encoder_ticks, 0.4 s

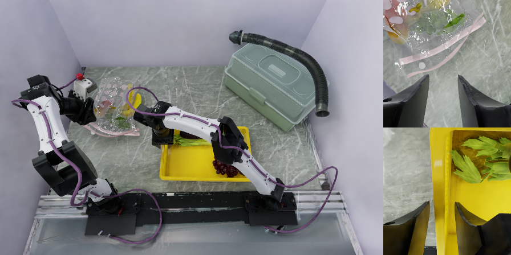R joints 62 139 127 -72 12 62, 235 114 55, 23 -1 -97, -2 -100 1, 34. L joints 30 83 80 -70 38 62, 289 381 207, 51 -41 -76, -62 -79 1, 39. Camera -206 22 942, 51 -2 -86, -2 -100 1
2748,3629,3493,1225,2181,2749,34,2394,2996,2962,1254,2476,2752,39

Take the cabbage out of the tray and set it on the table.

2744,3508,3450,1161,2211,2758,76,2394,2996,2962,1254,2476,2752,40
